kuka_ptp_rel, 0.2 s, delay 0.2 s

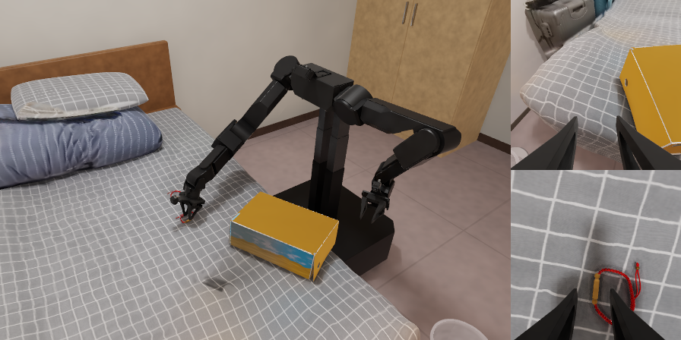R joints -52 -2 46 -33 -38 -14 57, 631 -57 31, 34 7 -94, 19 -98 0, 33. L joints -25 -95 -60 129 120 34 81, 153 472 173, 85 37 -38, 39 -92 -2, 39. Camera 1067 1112 1097, -46 -69 -56, -83 55 0

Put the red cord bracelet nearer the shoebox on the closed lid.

R: PTP_REL {A1 0.45, A2 -0.55, A3 -0.32, A4 0.47, A5 0.01, A6 -2.26, A7 -0.94}
R: GRIP(34.0)
L: GRIP(39.8)
